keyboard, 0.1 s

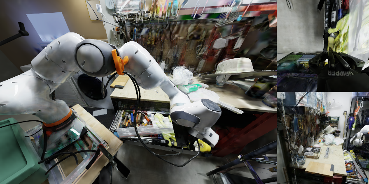R 275 571 221, 0 100 0, 14 0 99, 0. Camera 442, -1 59 81, 100 2 0

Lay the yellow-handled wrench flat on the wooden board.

> x1
